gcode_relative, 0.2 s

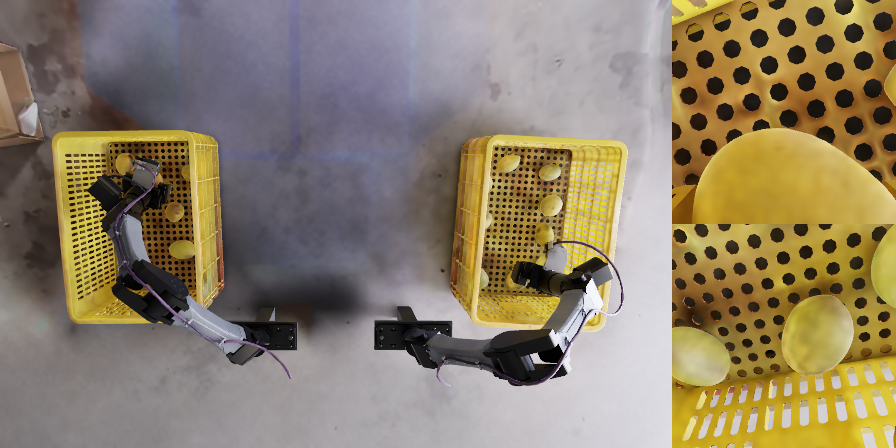R 159 -537 178, -9 8 -99, -28 -96 -6, 82. L 416 514 99, 39 -6 -92, -32 -95 -7, 62. Camera 489 -1 1500, -14 0 -99, 0 -100 0

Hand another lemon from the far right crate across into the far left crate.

T1 G91 G1 X-2.9 Y-3.5 Z-10.6 A-1.1 B1.6 C-1.4 S82.9
T2 G91 G1 X1.0 Y0.8 Z-12.2 A0.6 B-0.5 C-0.4 S56.4
